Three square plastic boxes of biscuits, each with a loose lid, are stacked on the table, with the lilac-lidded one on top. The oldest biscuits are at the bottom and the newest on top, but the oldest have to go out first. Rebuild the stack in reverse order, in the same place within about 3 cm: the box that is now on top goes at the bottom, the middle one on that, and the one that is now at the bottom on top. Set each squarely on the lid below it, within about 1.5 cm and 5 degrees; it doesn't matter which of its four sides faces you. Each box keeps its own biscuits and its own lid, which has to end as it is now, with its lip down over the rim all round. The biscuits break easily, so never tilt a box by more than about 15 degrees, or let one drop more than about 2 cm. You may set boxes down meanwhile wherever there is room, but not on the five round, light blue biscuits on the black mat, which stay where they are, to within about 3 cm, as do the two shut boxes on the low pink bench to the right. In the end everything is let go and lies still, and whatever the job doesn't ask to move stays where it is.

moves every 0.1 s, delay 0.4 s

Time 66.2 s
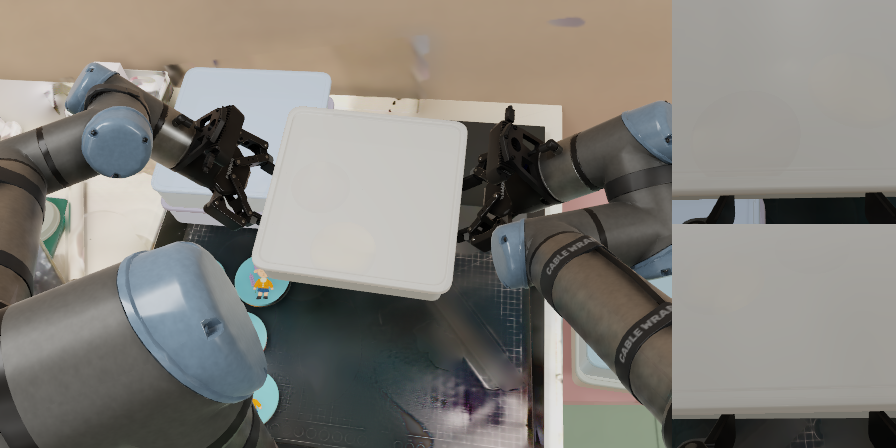C559 R524704372432572512518500598087 L461704379568572488482501402088

R480497517 L484499514
R479498517 L483499514
R479498517 L483500514
R479498517 L483500514
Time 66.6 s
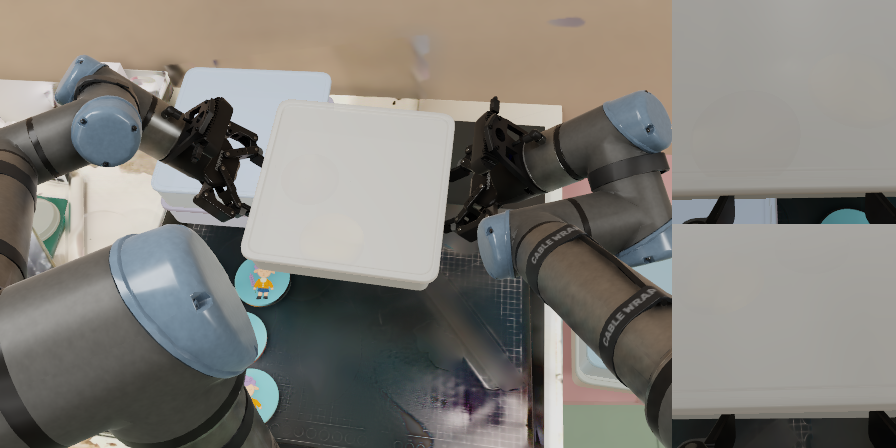C559 R520704376432572512518500598087 L457704382568573488482501402088

R479498517501499501500 L483500515
R479498517 L483500515
R480498516 L484500514
R480498517 L484500514
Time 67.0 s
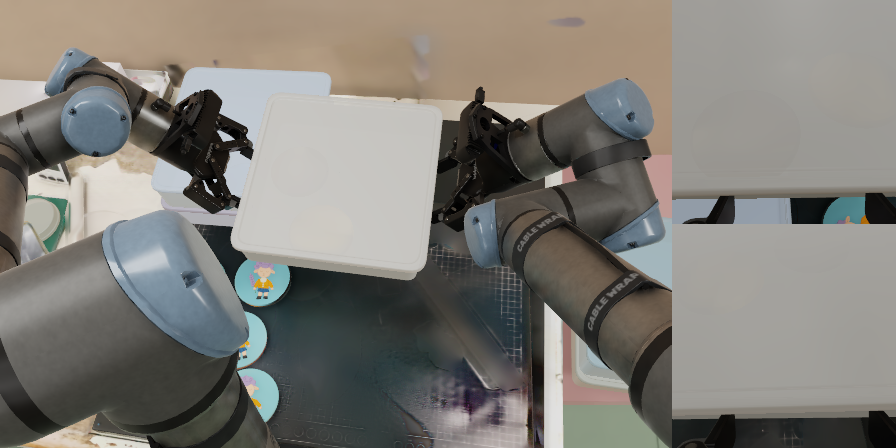C559 R516704380432573512517500598087 L453704386568573489483501401088

R480498517500499500500 L483500514
R479498517 L483500514
R479498517 L483499514500499500500
R479498517 L483500514
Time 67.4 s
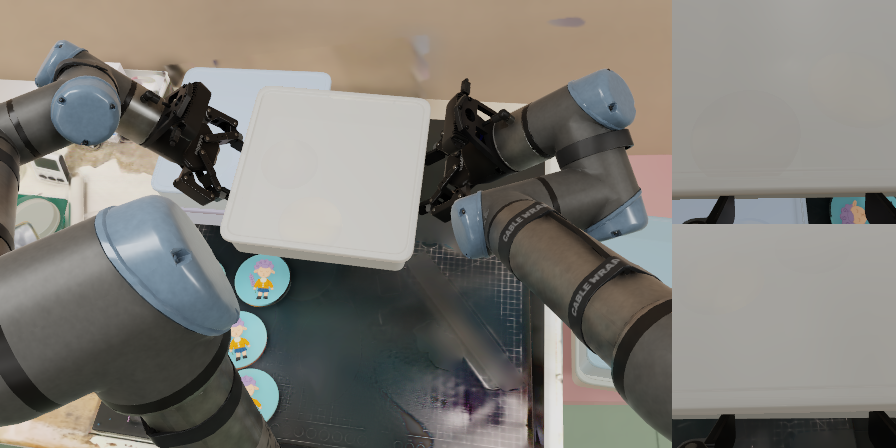C559 R512704384432572512517500599087 L448704390568573489483501401088

R479498517500499501500 L483500514
R479498517 L483500514
R479498516 L484500514
R479498516 L484499514
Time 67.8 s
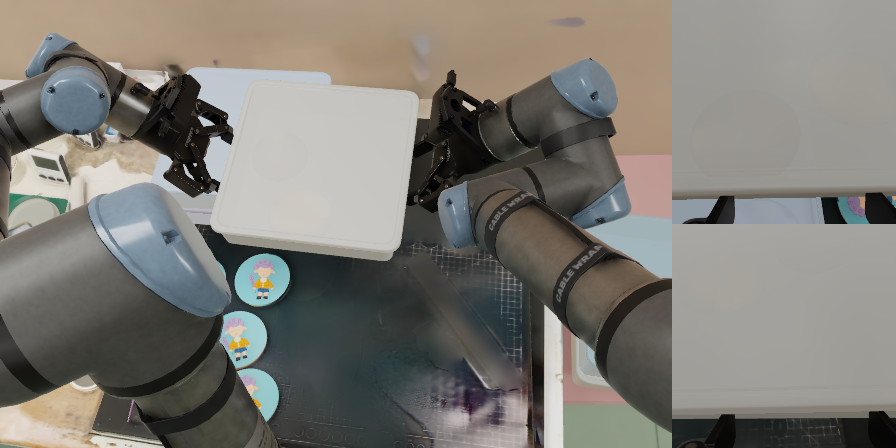C559 R507704388432573511516500599087 L444704394568573489483501401088

R479498516 L484499514
R479498517500499500500 L484499514
R479498517 L483500514
R479498517 L483500514499500499500
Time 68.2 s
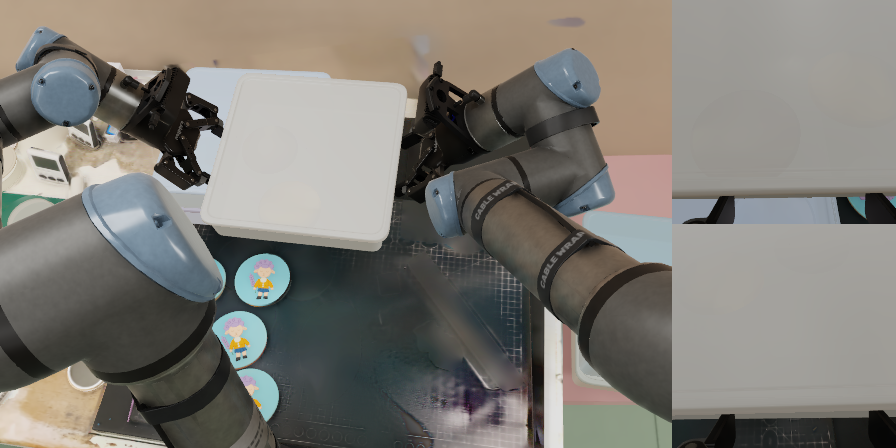C559 R503704392432572511516500599087 L440704398568573490484501401088

R479498517 L483500514
R479498517501499501500 L483500514
R480499516 L484500513
R480499516 L484500514
